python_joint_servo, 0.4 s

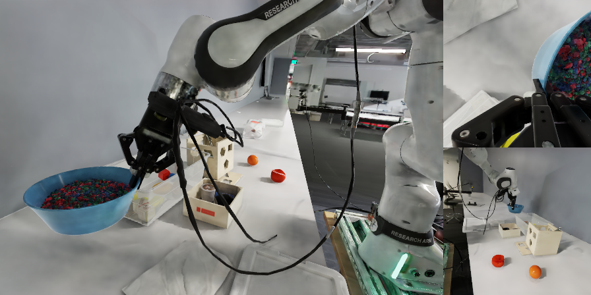R joints 5 9 18 -119 18 148 51, 607 271 156, 26 33 -91, 61 67 42, 5. Camera 347 609 362, 24 -93 -29, -96 -27 8
arm.servo_j([0.079, 0.159, 0.307, -2.070, 0.313, 2.590, 0.885])
arm.gripper.move(0.005)

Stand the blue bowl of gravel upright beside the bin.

arm.servo_j([0.195, 0.243, 0.276, -2.113, 0.146, 2.805, 1.189])
arm.gripper.move(0.000)
